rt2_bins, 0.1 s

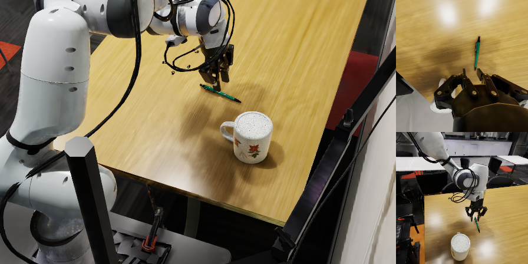R 620 -131 81, -4 -18 -98, 97 -25 1, 40. Camera -474 -453 1120, 64 23 -74, 33 -94 0

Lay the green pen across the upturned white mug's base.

0 131 129 127 133 127 128 140
